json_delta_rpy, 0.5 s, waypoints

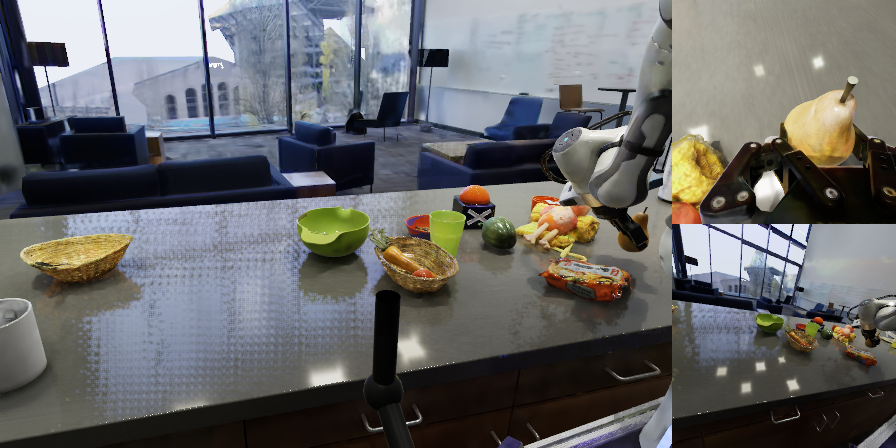R 402 -374 62, -12 -68 -73, -93 33 -15, 63. Camera -257 660 475, 87 -34 -35, -36 -93 0

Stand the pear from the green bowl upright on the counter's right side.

{"arm": {"position": {"x": 2.9, "y": 0.2, "z": -27.5}, "rotation": {"roll": 0.8, "pitch": -1.1, "yaw": 0.5}, "grip": 0.26}}
